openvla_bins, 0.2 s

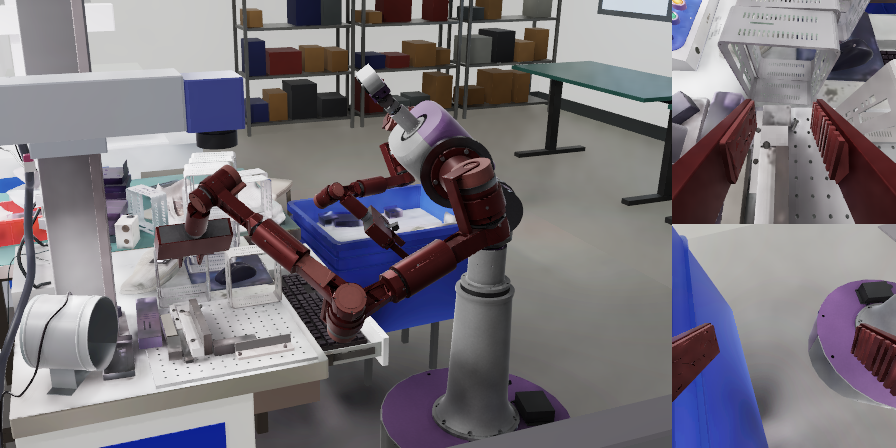R 217 81 2471, 73 63 28, 2 38 -92, 92. L -342 84 1765, -24 44 86, 94 -13 33, 37. Base. Camera 841, 0 -94 -34

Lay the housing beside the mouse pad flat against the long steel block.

128 128 128 128 128 128 255 128 128 128 128 128 128 100 136 126 128
